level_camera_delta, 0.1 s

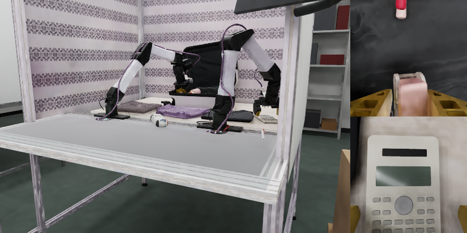R 473 280 1437, 6 85 52, 100 -7 0, 93. L 57 229 1841, 22 96 18, 82 -8 -57, 30. Camera 312, 0 20 98, 100 0 0

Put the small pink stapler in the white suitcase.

R500500500500500500500 L506535495494504500494
